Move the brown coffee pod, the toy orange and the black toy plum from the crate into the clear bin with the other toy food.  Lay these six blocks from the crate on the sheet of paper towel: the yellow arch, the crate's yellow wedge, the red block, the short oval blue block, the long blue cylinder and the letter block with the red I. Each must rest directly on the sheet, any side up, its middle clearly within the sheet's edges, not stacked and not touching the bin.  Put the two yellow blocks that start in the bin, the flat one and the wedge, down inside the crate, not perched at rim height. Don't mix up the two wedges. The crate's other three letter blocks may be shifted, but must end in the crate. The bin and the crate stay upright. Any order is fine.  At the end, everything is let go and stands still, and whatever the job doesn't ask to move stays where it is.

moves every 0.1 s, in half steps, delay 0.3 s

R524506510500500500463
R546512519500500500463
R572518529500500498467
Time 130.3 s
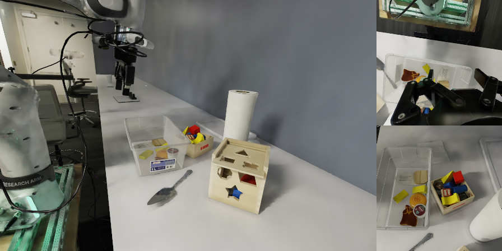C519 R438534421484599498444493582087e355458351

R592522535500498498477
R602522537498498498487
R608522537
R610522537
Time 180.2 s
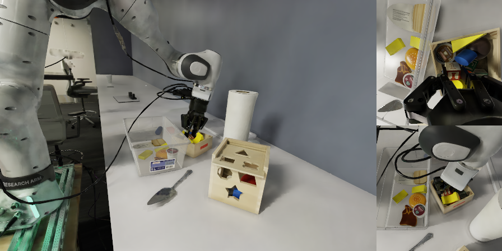C519 R503579433478597491576523561032e422462389

R500500498500500500470
R498484496
R494468496
R492434500500496498490
R490400506500494496490
R478370524498490492490
R470352542498486490490
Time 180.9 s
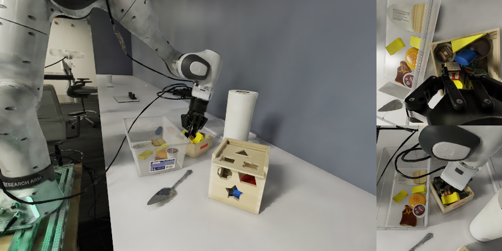C519 R504579433479597491576522561030e421462389

R451354561496484488490
R441364573496482488490
R427382579496482488490
R417396579496482488490
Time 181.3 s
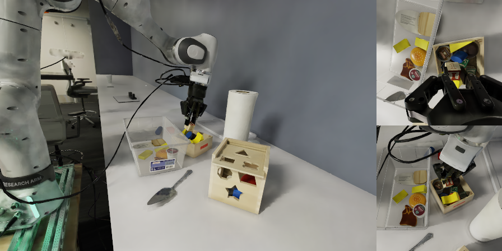C519 R503563438485598490574518565030e415458387

R417420567496484488490
R419438555494486490490
R421452545494488492490
R442470521496492496490
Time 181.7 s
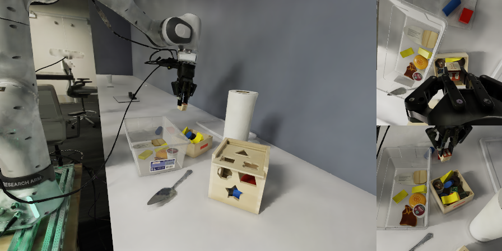C519 R493547452495599489569512572030e406455385

R438482517496492496490
R432490517496492494490
R418494525496490492490
R434494519498492494490
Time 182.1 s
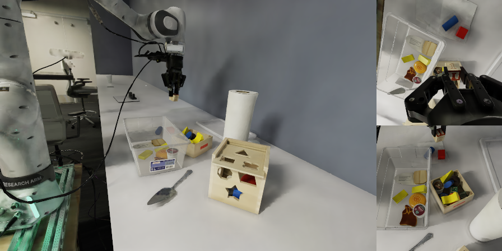C519 R483540462501599488564509576030e401453384

R434504517498492492490
R436516515500492490490
R428528519500490488490
R442522511500492492490
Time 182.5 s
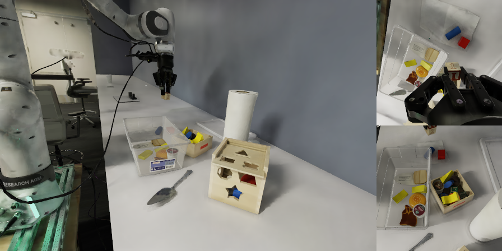C519 R473540467504599486561509579030e397453383

R444534507500492492490
R448544503500490490490
R444556503500490488490
R456542500500492492490
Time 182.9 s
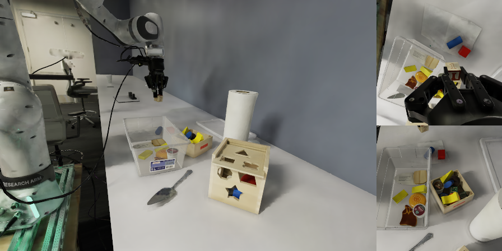C519 R463545471509599486558507581030e394452382

R460550496500492490490
R466556496502490490490
R466570496502490488490
R472552492500492492490
